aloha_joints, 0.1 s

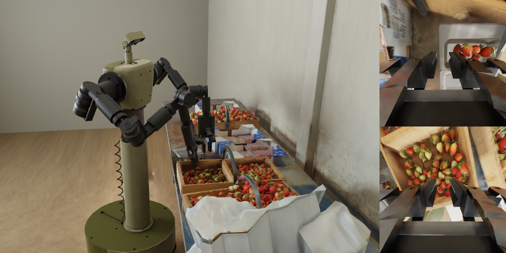R joints -28 69 46 -92 56 111 40, 466 -221 140, 18 11 -98, 18 -98 -8, 25. L joints -139 -110 152 -71 -35 106 -21, 439 54 83, 4 -4 -100, -76 -65 -1, 24. Camera 951 -1611 857, -33 88 -34, 94 35 0
[-2.429, -1.926, 2.652, -1.237, -0.604, 1.846, -0.366, 0.30, -0.483, 1.207, 0.807, -1.609, 0.982, 1.945, 0.697, 0.32]

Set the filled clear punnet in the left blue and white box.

[-2.406, -1.924, 2.666, -1.216, -0.589, 1.812, -0.358, 0.32, -0.483, 1.207, 0.807, -1.609, 0.982, 1.945, 0.697, 0.34]
